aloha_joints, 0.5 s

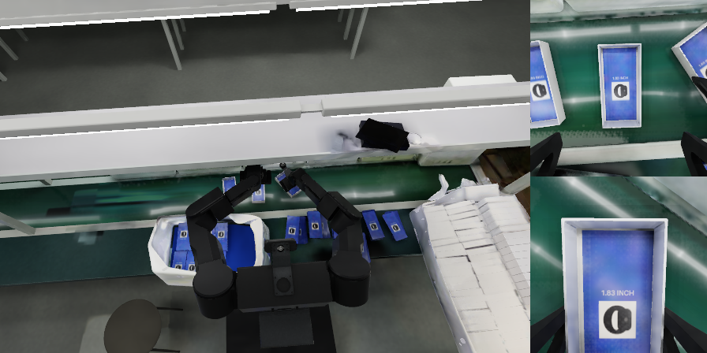R joints -49 16 59 -54 -48 2 60, 579 -109 22, 28 18 -94, 54 -84 0, 69. L joints 60 -15 -71 80 54 55 -83, 537 60 155, 24 -3 -97, -7 -100 1, 99. Camera -136 45 1374, 49 -2 -87, -8 -100 -2
[1.055, -0.261, -1.233, 1.393, 0.948, 0.961, -1.454, 0.99, -0.856, 0.273, 1.022, -0.939, -0.841, 0.040, 1.049, 0.69]

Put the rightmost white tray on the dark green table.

[0.964, -0.196, -1.271, 1.201, 1.060, 0.899, -1.241, 0.99, -0.867, 0.304, 1.009, -1.039, -0.850, 0.016, 1.123, 0.66]
